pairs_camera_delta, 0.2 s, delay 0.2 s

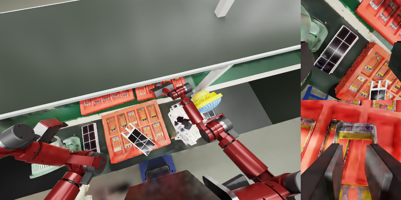R 54 -104 909, -27 -28 92, 90 -41 14, 21. L -460 160 584, -8 5 100, 57 -82 9, 78. Camera 904, 0 -31 -95

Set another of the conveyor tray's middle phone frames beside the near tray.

R: position x=-30 y=+35 z=-60 rotation rx=-0.9 ry=-6.8 rz=-18.1 grip=+7
